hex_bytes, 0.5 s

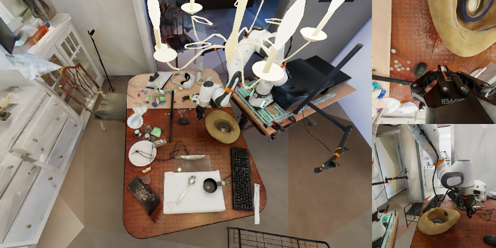R 107 1057 749, -13 98 -12, 38 -6 -92, 16. Camera 1195, 0 84 55, 100 0 0

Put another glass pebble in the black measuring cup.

72AAB976D7C877E72EFFF
